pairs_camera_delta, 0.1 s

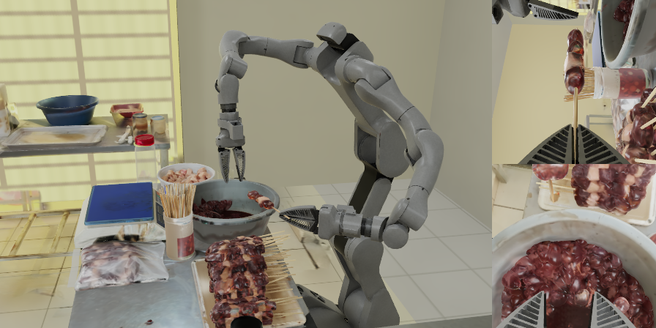R -45 51 1822, 6 99 15, -94 11 -31, 45. L 116 155 1557, -94 -11 33, 1 94 34, 2. Camera 905, 0 -94 -34

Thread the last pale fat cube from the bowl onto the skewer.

R: position x=-11 y=-6 z=+21 rotation rx=+0.4 ry=+3.2 rz=+0.8 grip=+1 | L: position x=+0 y=+0 z=+0 grip=-2
